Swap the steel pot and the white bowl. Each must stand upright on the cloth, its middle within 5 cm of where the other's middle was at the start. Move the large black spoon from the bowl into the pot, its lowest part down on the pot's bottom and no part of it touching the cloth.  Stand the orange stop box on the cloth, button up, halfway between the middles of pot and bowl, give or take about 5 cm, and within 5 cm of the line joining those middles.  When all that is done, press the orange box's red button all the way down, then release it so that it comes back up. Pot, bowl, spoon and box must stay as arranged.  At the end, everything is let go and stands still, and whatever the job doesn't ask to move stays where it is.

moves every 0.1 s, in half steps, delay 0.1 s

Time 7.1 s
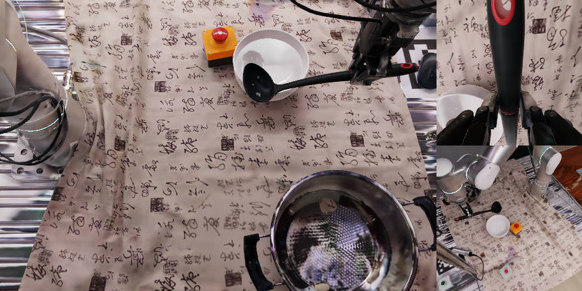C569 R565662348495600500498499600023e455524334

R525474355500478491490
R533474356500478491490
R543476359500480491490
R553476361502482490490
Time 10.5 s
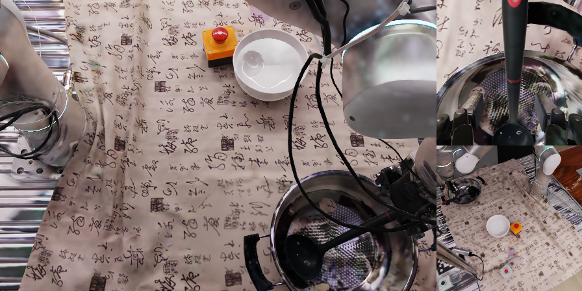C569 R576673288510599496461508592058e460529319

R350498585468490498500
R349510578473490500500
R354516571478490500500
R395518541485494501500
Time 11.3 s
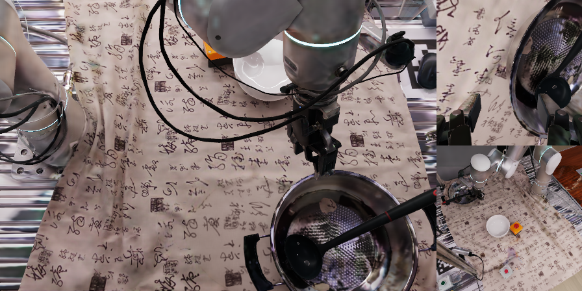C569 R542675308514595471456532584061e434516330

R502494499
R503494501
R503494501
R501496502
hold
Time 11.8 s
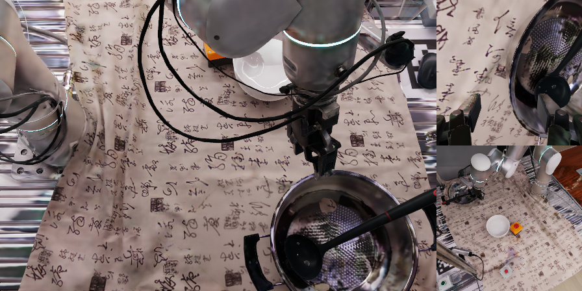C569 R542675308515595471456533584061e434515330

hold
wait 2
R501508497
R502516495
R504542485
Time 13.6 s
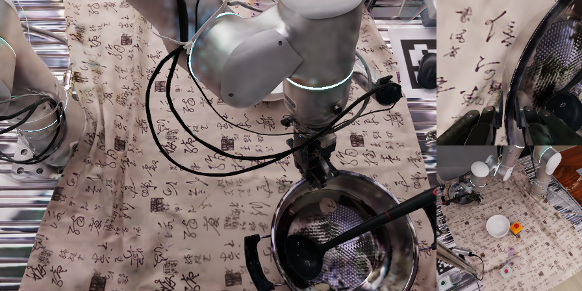C569 R546690303517594472456533584013e449521330

R493508499499500503487
R494508501499500503487
R494508501
R494508501
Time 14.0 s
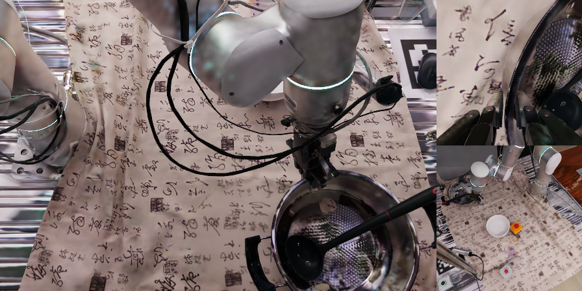C569 R546690302516594471456533584013e449521331

R494508501
R494508501
R494508501
R494508501
R494498501
R494490501
R496468502
R502448504
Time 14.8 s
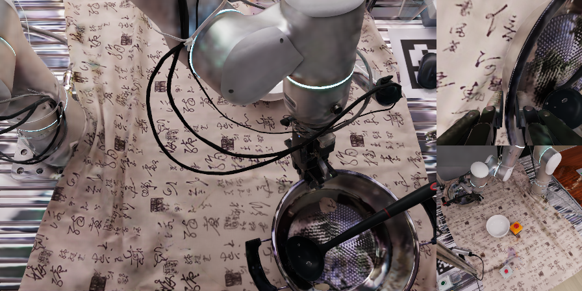C569 R543690302514595471455532583012e448521330

R514444506
R522450509502500495490
R519468506
R520478504
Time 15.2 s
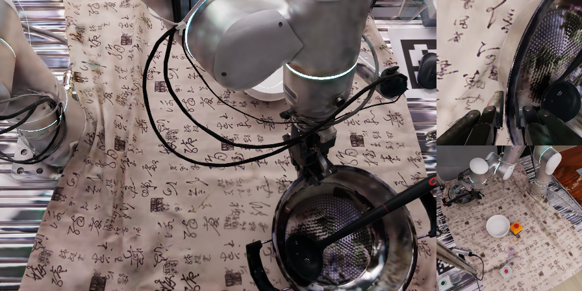C569 R542684302513595471455532584012e443518330

R517484503
R516484501
R513488500
R509492500
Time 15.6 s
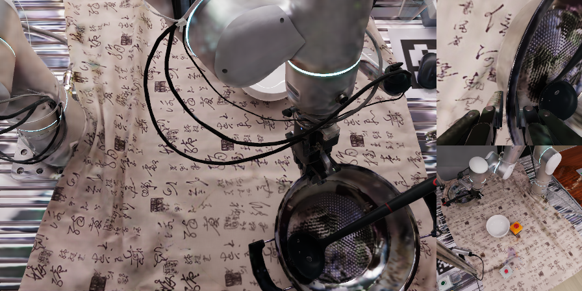C569 R544682302514595471456532584013e442518329

hold
hold
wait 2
R494502505499502498490
R488504511499506498490
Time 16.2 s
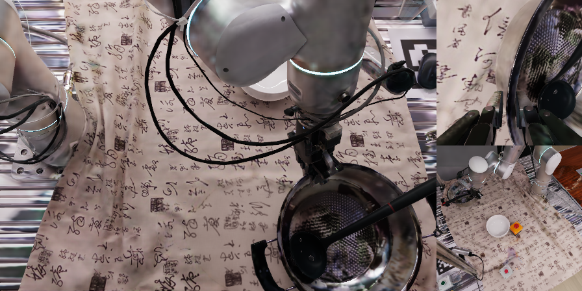C569 R545682303515595471456532584014e441518330

R463504525500518500490
R446504536501528502490
R437502548501536502490
R438500556501544502490
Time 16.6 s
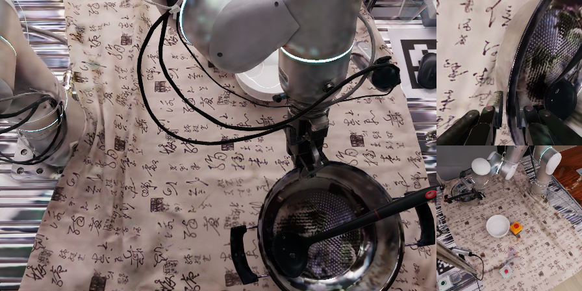C569 R538682306510595469473533590013e439517331

R441500557499546503490
R450498557501544502490
R457496553500544500490
R457496548500546500490
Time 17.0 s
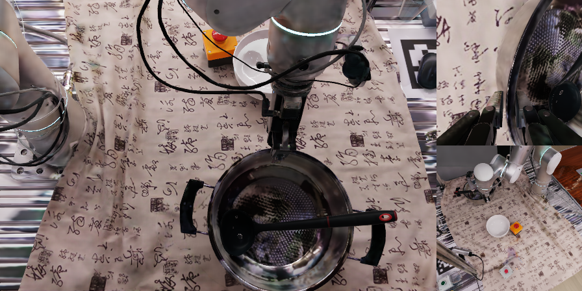C569 R526682315498595468507532594013e436516333

R455498548500546500490
R456498547500548500490
R454498546501546502490
R451500545501546502490
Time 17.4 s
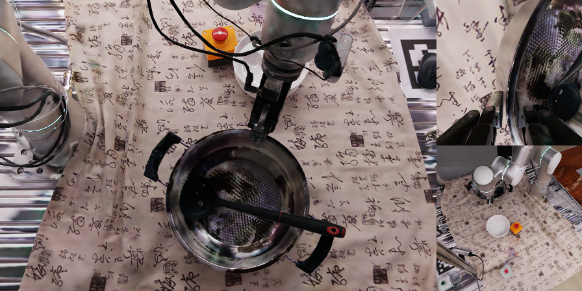C569 R516681324487595471541532586013e435516335

R447504547499548503490
R442506549499548503490
R440516550501542502490
R438524547501536502490
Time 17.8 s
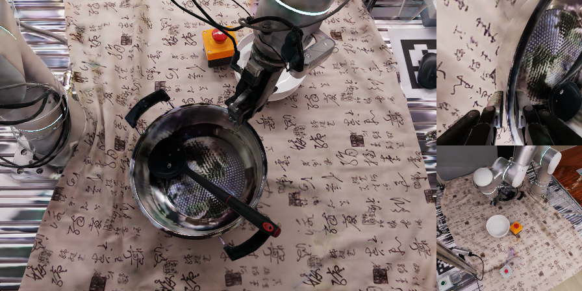C569 R506682333478595478569532565012e434515336

R452536529499522503490
R464544514497508504490
R476542501
R473536496498500505490
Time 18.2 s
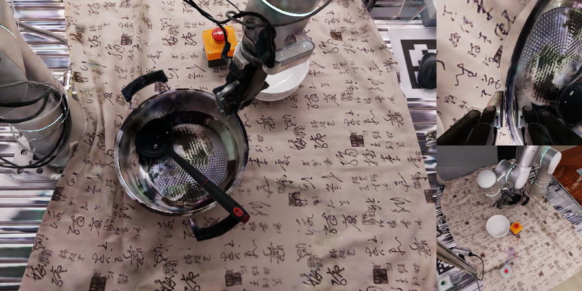C569 R502687339476595482578530555012e434516337

R479524493498500505540
R478518491498500505540
R478514491498500505540
R480512492498500505535
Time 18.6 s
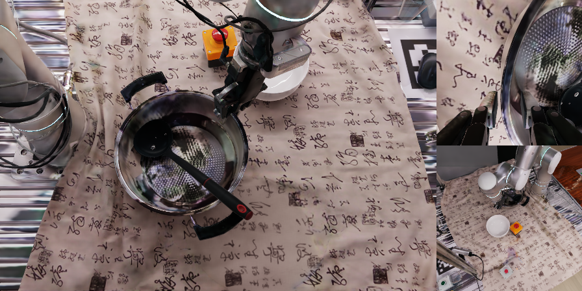C569 R501689339476595482578530555033e437516338

R481510494498500505521
R483510493498500505508
R489508496
R492506497
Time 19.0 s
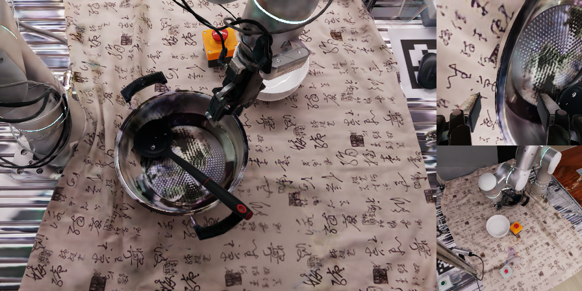C569 R500690339474595481577532555061e437517338

R495502498
hold
hold
hold
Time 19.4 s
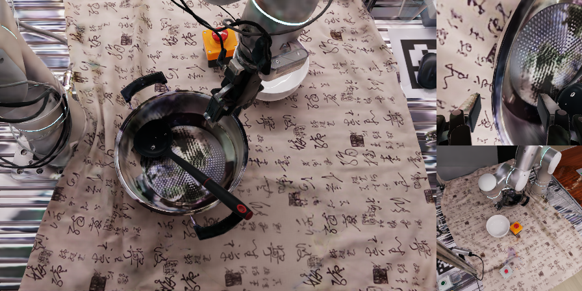C569 R499690338474595481577533555061e437517338

hold
R504484503
R508470507
R527432518
R541404528
R566414565504490491500
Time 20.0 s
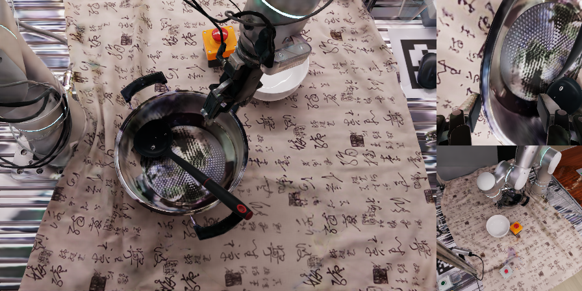C569 R498684338470593480576536554061e435516338

R580438596506482490500
R579466621506470490495
R578484633507462492495
R572498638507458492495
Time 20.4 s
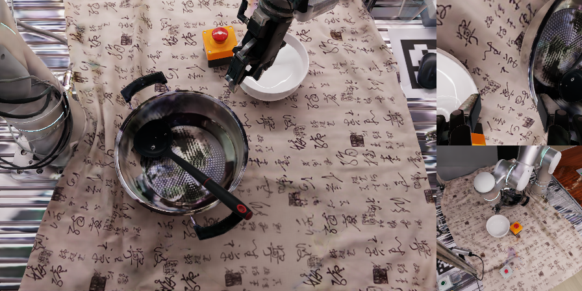C569 R511673355478595479569530565058e434516339

R572502638507458492500
R568508636506458495500
R568510636507458496500
R566516630507466496500
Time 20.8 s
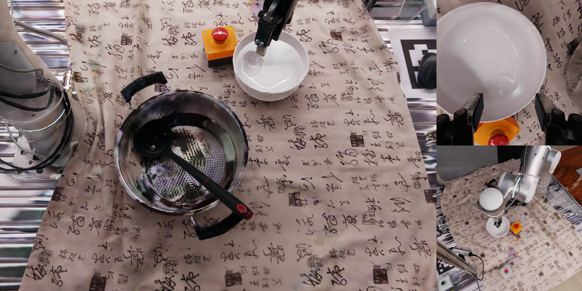C569 R524674379488597479549524584056e443519347

R562518623507472496500
R544522588504482498500
R528522555502492499500
R513514525
